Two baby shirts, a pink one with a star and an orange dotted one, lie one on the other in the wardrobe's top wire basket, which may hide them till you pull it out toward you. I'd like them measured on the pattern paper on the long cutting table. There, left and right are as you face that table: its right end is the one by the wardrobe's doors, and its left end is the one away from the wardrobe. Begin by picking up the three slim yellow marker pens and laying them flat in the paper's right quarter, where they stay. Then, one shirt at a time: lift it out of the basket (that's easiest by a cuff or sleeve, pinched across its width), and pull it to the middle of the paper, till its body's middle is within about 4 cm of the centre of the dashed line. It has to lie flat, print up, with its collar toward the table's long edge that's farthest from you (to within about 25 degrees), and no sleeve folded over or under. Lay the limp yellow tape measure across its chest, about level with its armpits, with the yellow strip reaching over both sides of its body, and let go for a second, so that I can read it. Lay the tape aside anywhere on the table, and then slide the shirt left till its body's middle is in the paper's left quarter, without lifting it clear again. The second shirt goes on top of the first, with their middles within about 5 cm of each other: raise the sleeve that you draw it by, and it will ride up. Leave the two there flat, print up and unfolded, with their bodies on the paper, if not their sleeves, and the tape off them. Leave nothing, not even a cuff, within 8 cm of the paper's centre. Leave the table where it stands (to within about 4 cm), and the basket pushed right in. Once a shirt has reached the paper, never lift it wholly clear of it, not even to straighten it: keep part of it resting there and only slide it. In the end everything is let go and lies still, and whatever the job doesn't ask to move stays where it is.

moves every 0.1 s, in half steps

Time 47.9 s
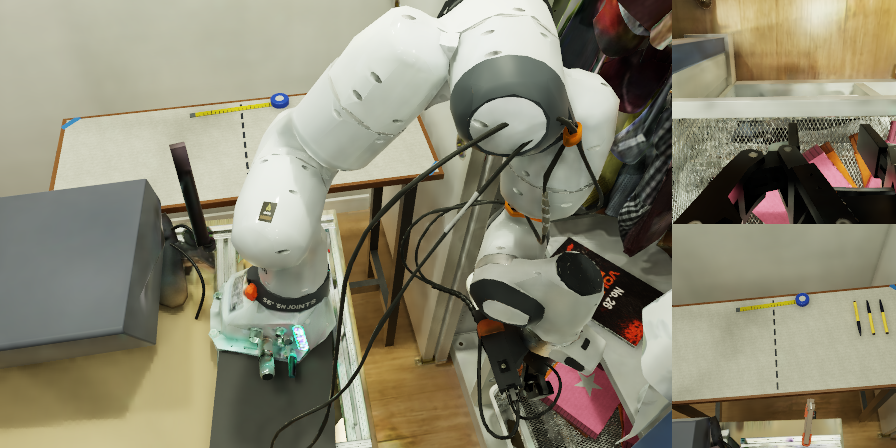C549 R585756375499600501485499599048e545589382

R475506496
R469500495
R464498494498500501500
R444498491499500508500
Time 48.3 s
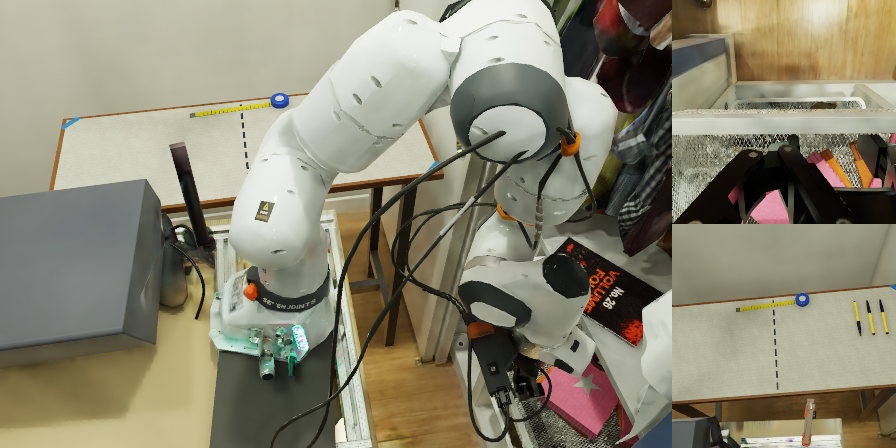C549 R581757374500600500484500599048e545590380

R424498489498500511500
R414498488498502514500
R413498487497502512500
R414498488498500514500
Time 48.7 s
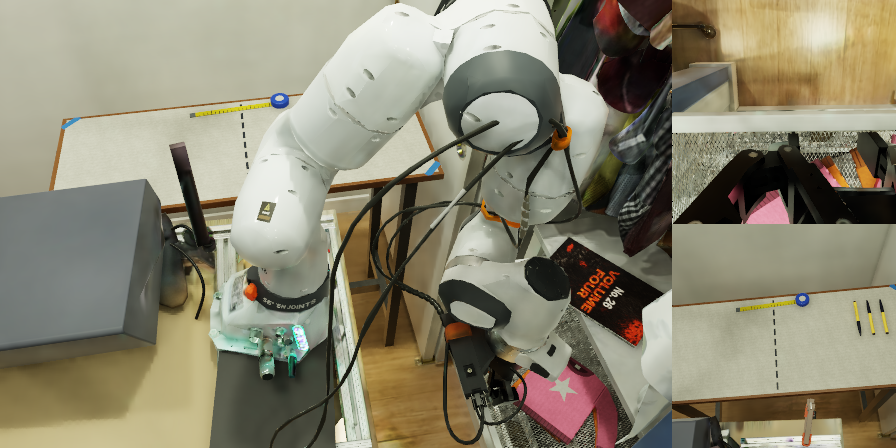C549 R568757372493600499484500599048e543588381

R418498490498500511500
R421498491498500511500
R438498493499500508500
R450498497499502508500
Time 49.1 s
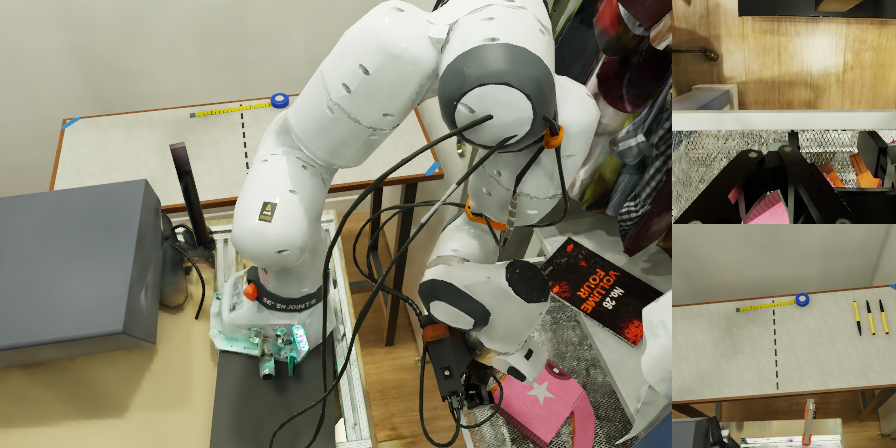C549 R558757370488599498484500599048e541586381

R477476502
R490456503
R501440504
R510444503
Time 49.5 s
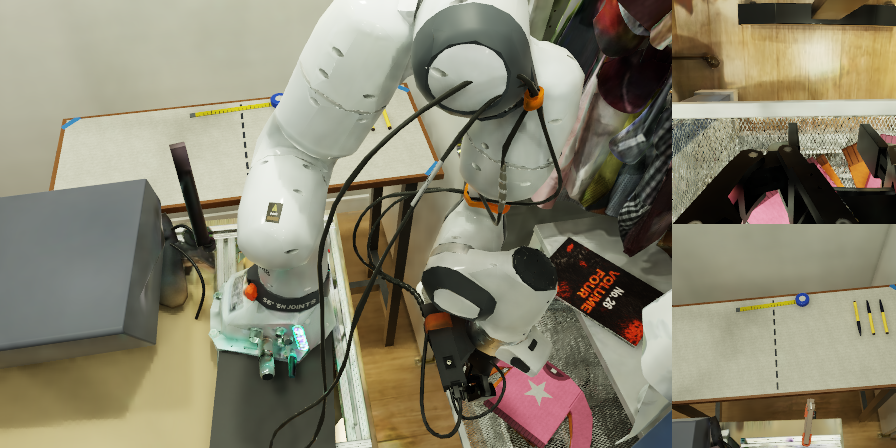C549 R557749370486599498485500599048e534580385

R507470500
R500492500
R495502496
hold
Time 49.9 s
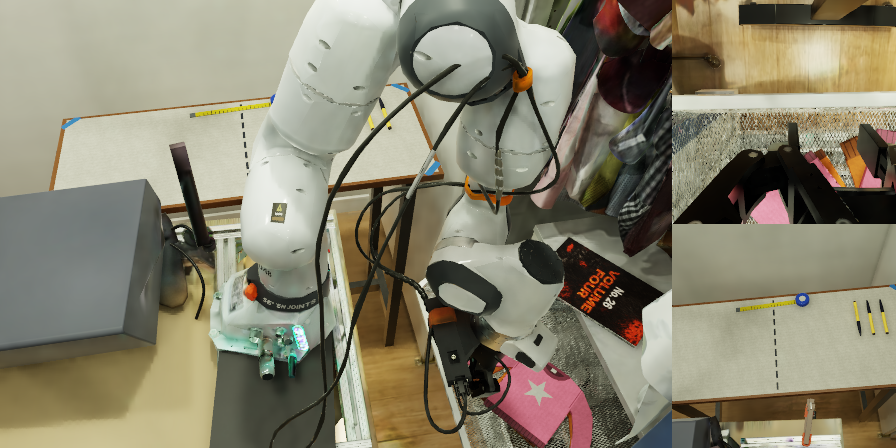C549 R558746370485599498485500599048e531577387

hold
hold
hold
hold
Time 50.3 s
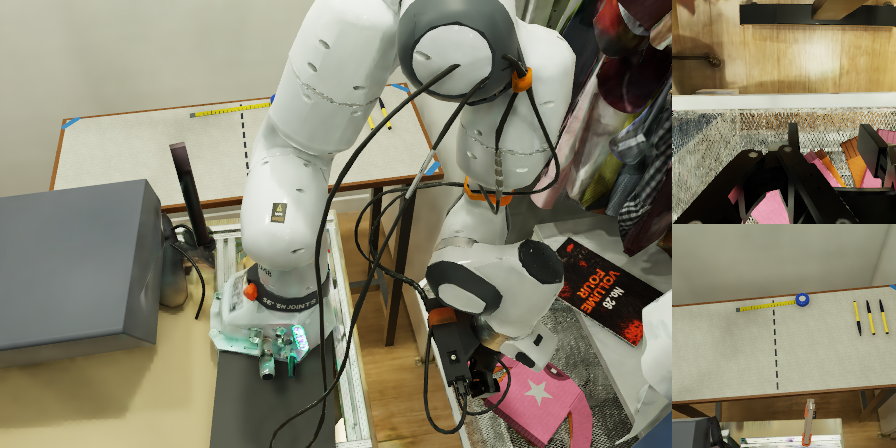C549 R558746370486599498485500599048e531577387

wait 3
R504500502502496499500e500500497
R517500503503490498500e503502500
R532502503502484496500e508506504
R545502507504476495500e514508509
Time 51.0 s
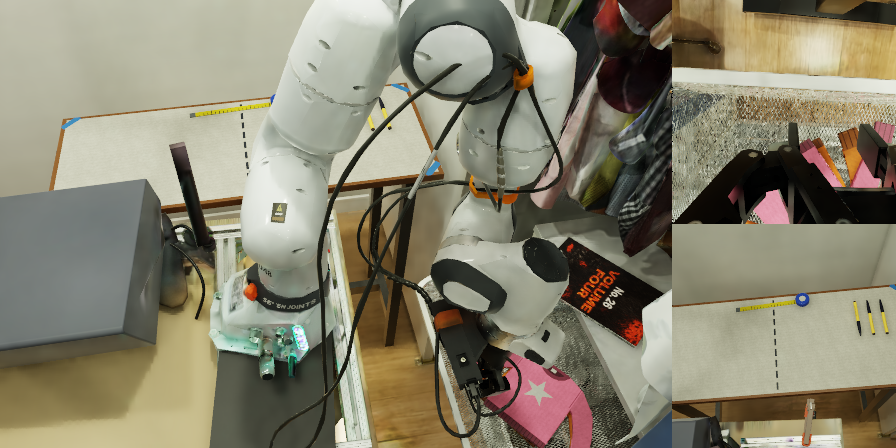C549 R562746371489599498475499597048e531577387

R551506512504470495500e518512514
R558504515504470492500e519514516
R560504518504468492500e519514516
R556504519504468492500e519514516
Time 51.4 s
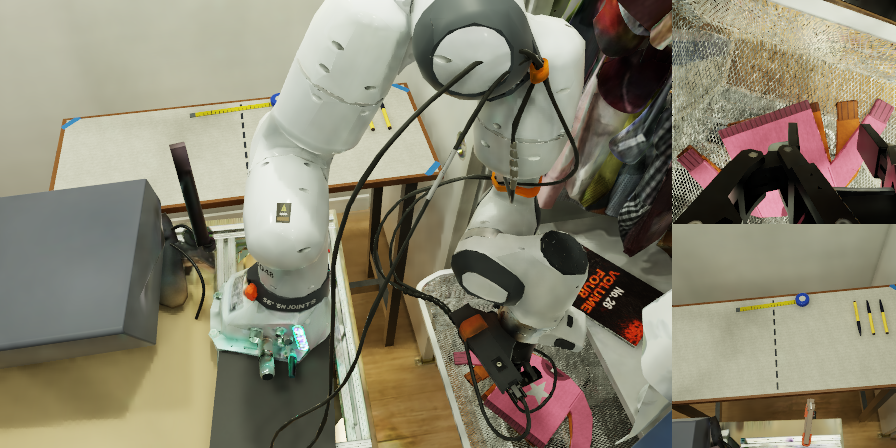C549 R574746374495600498452499588048e534579390

R551504519504470492500e518514514
R544504520505474494500e517512513
R533504515504482495500e513510511
R519504509500490497500e509508506
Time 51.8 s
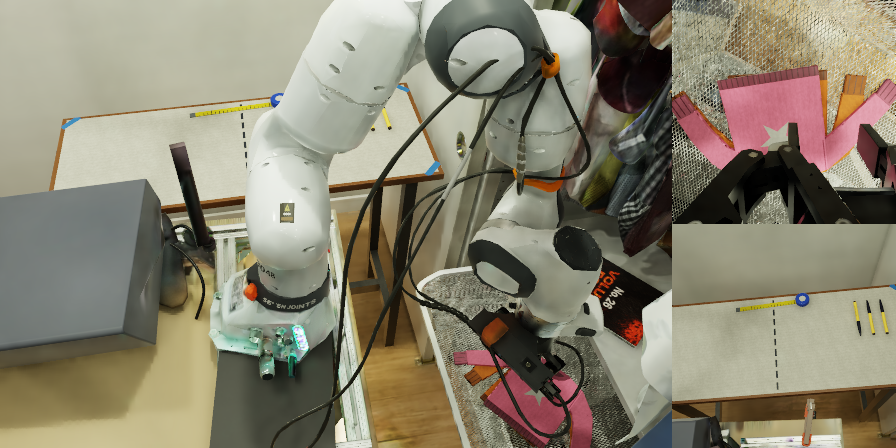C549 R583746377500600500438500579048e536581393

R505504504e506504501
R501504502
hold
hold
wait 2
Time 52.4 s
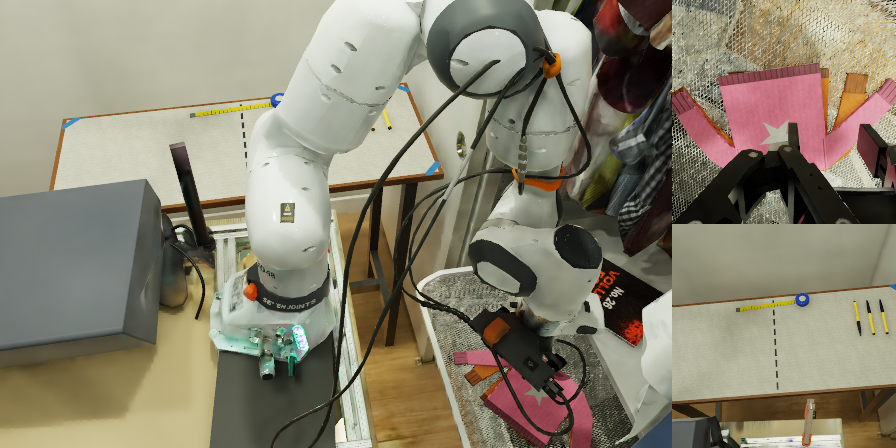C549 R583746378500600500438500578048e537581393

hold
hold
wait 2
R491514514500512500500
R480528530500526500500
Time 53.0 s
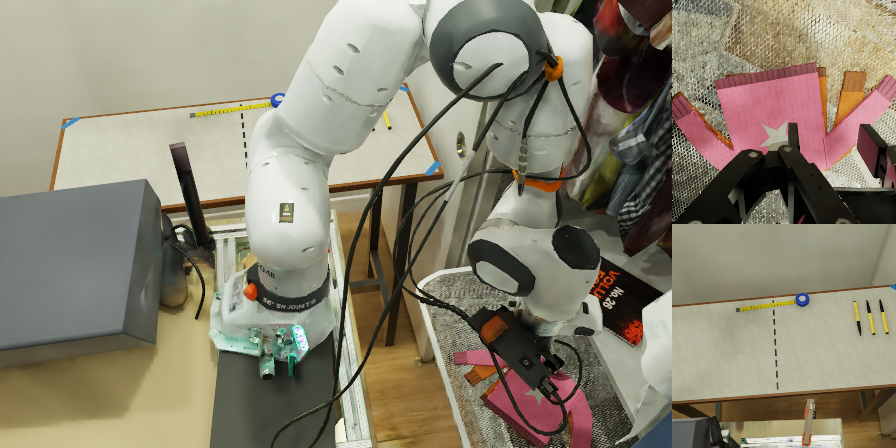C549 R582748379500600500443500582048e538583393

R471540541500534500500
R469542543500536500500
R471540541502536499500
R474540542500536500500
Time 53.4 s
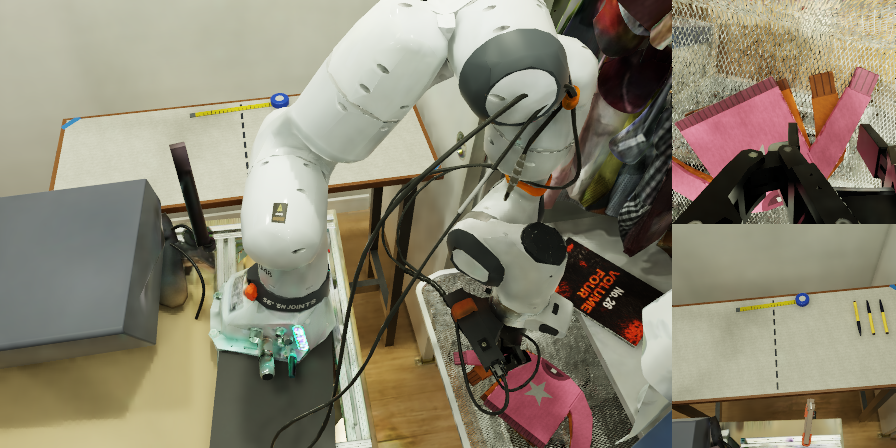C549 R575757388499600500468499595048e545589392

R486524525499522498500
R489518523499516498500
R485518521502522499500
R481524521500520500500
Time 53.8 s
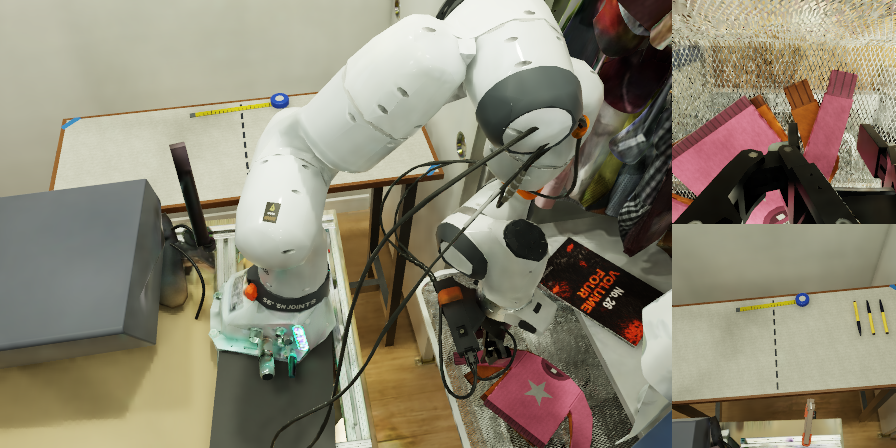C549 R572761394500600500483500599048e549594389

R489518516500514500500
R492510516500512500500
R494508512500510500500
R490512507500508500500
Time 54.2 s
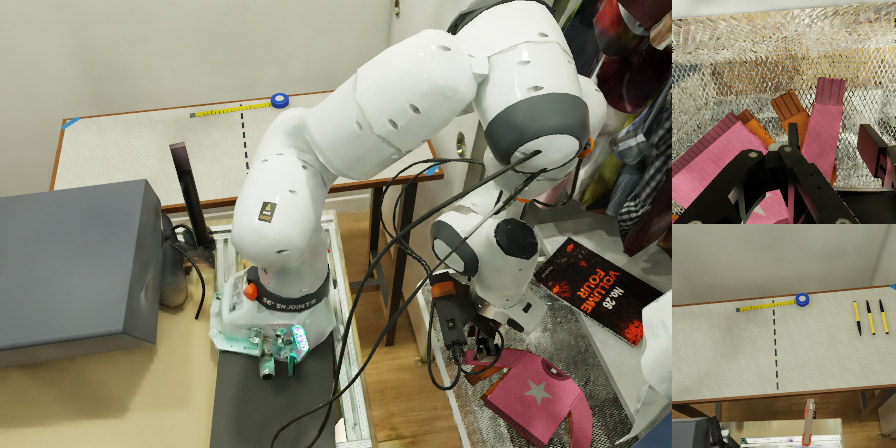C549 R570764397499600500491499600048e552598387

R493512508500508500500
R494508509500508500500
R494508509500508500500
R494506509499508498500
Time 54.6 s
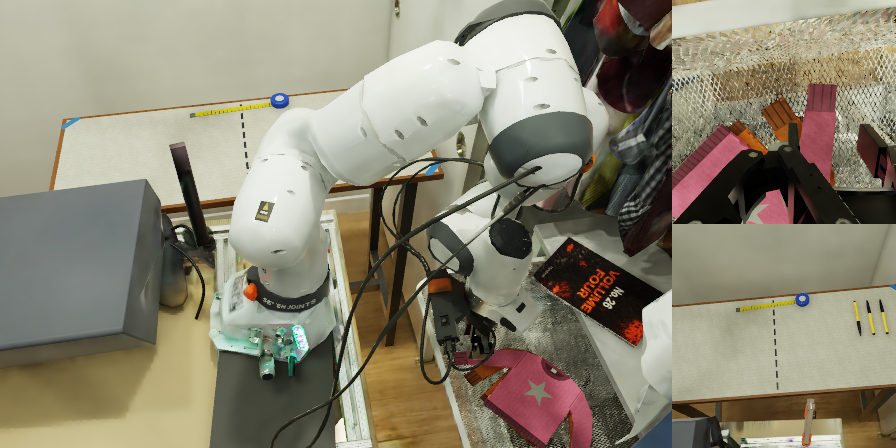C549 R569766399500600501497499600048e554601385

R497504502
Re499500506
Re498494511
R497498500
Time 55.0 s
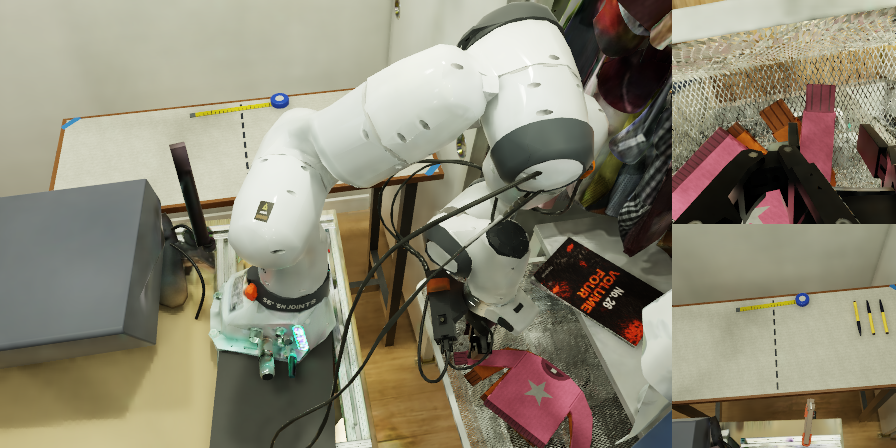C549 R569767399500600500499500600048e555602385

R496498498
R498498497
hold
hold
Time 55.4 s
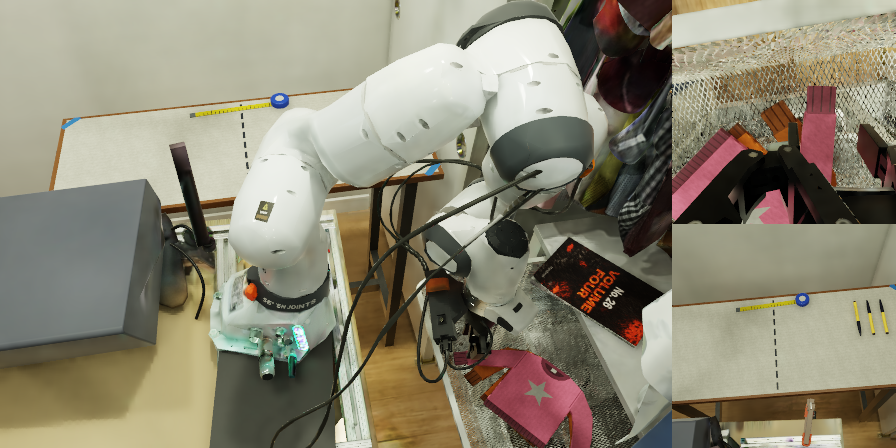C549 R569766399500600500499500600048e555602385

hold
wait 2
R495520504
R488538507500500503500
R489554506
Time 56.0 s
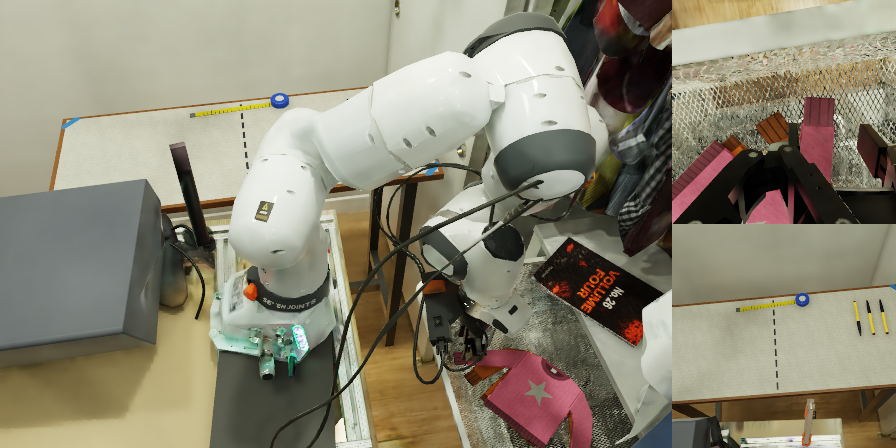C549 R566771400499600500498500600048e557606384

R497548502
R502536503
R500524503
R501520502
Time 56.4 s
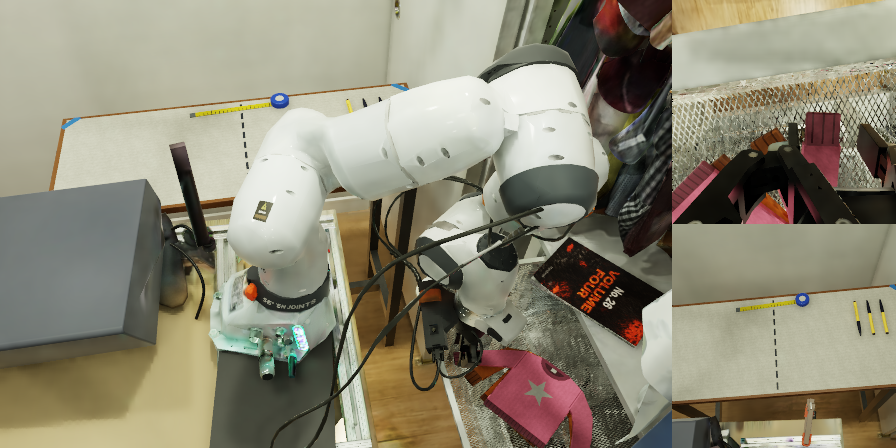C549 R566778400499600500498500600048e560614382

R501518502
R501520502e508518507
R503518500e507514510
R501518502
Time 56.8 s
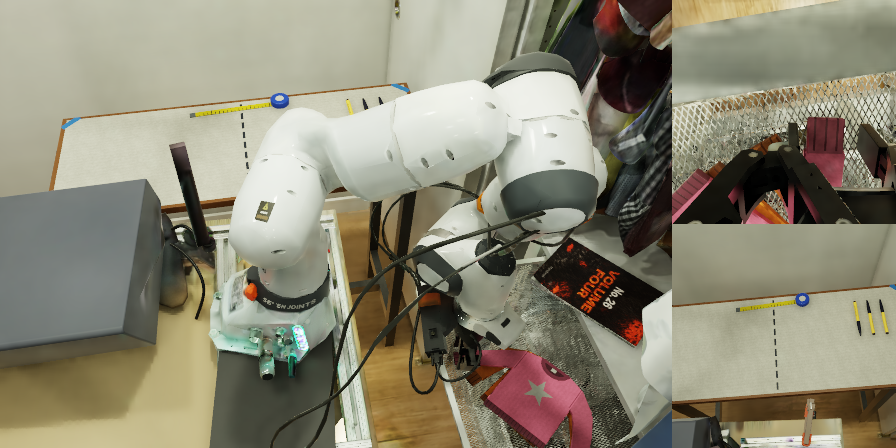C549 R566781400499600500498500600048e562617383

R500516503
R502514499
R502508499499500498460
R502502499502500499460
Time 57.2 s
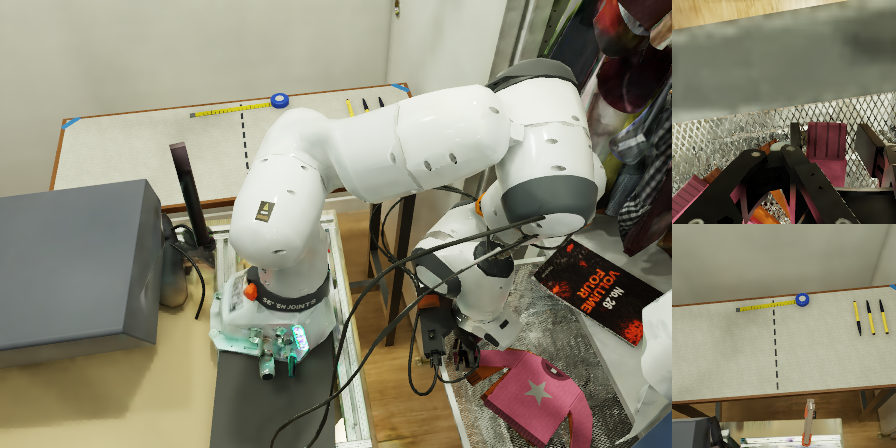C549 R566783400499600500498500600040e562619383

R501502502502500499460
R500502500500500500465e500498507
R500502503500500500473e501498512
R500502503500500500473
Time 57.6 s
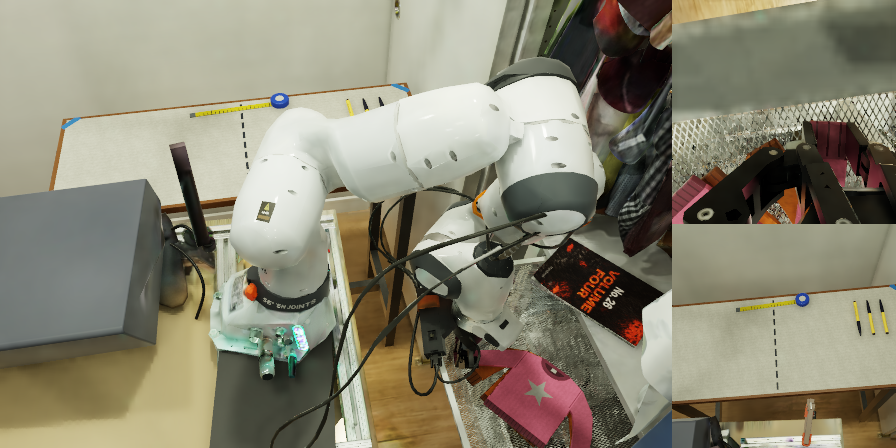C549 R566783400499600500498500600027e562619384

R498500501500500500473
hold
hold
hold
hold
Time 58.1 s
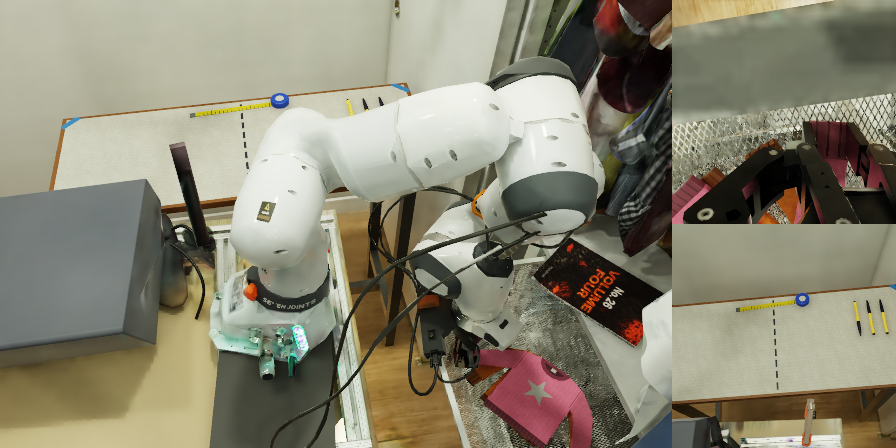C549 R566783400499600500498500600027e561617384

R500462500500494500490
R500422500500490500490
R501384502501488502490
R499378506501488502490
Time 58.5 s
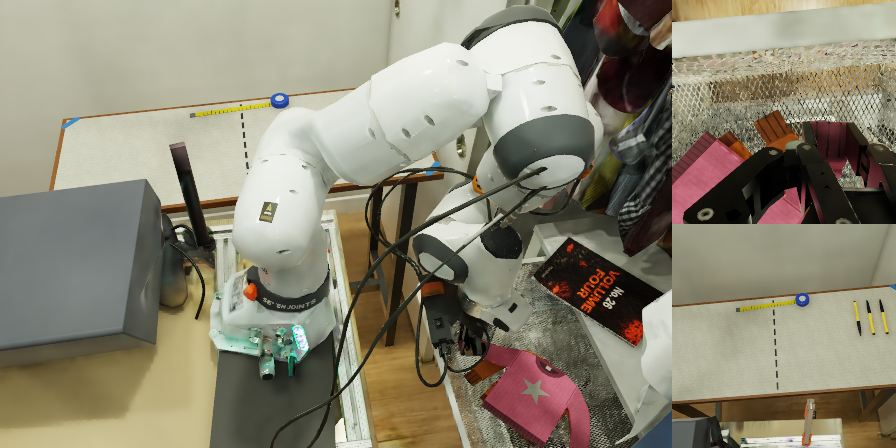C549 R566766400499600500491500600027e553601389

R497384502500488500490
R496388501500486500490
R496386501500486500490
R498382504500488500490
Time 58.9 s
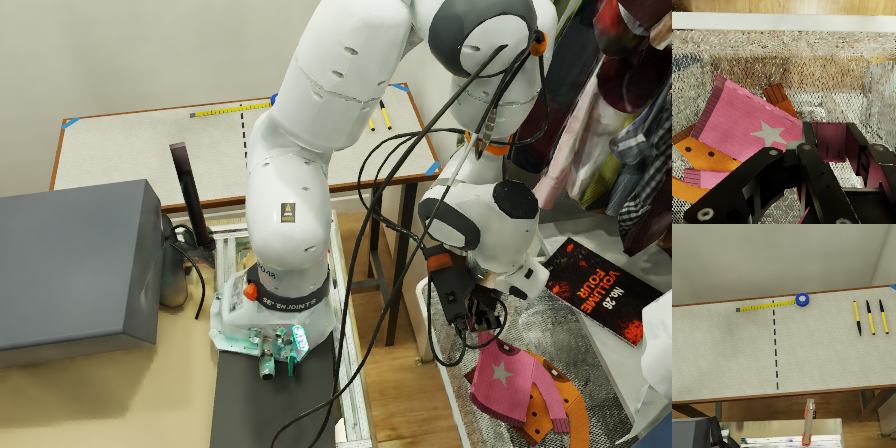C549 R567743400500600501481500598027e530577399

R496384505498488501490
R494382499500486503490e337430414
R494364499500484503490e316442355
R490340500501482502490e284456331
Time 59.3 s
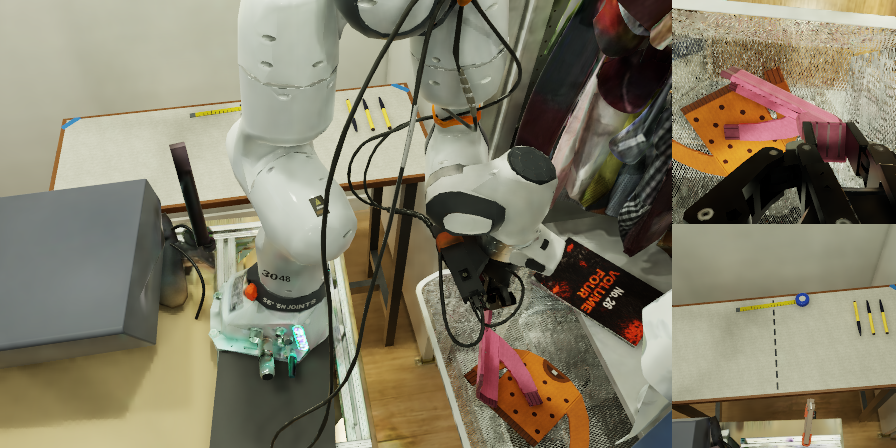C549 R568726401500600501474499597027e506567393

R483326497498480501490e265478333
R483320490496480501490e268506350
R490330483494484499490e300530384
R494358489497486500490e363538432
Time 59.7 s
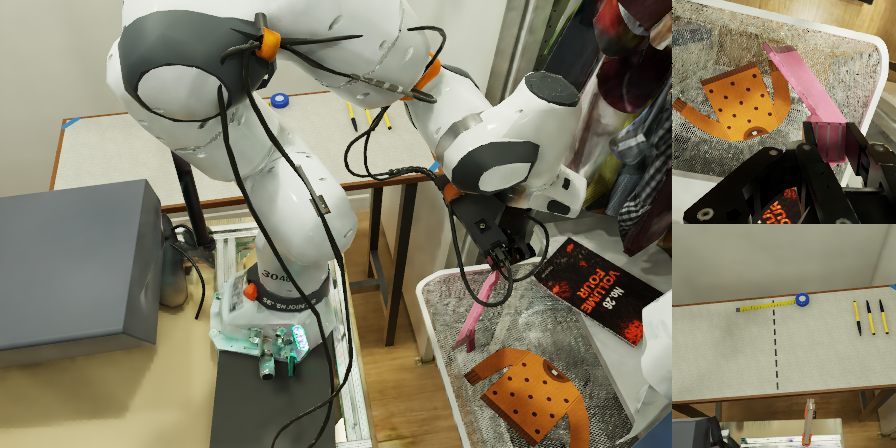C549 R566694400500600501462499592027e469567369

R500388510498486501490
R500394520498486501490
R496390535500486500490
R493392548501486502490
